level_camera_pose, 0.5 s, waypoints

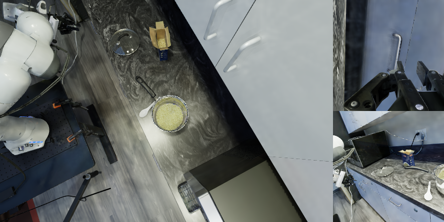R -555 955 737, 65 70 28, -57 70 -43, 28. Camera 897, 0 98 21, 100 0 0
R361739434565570528443570457028

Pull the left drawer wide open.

R379757446563571531437571468029
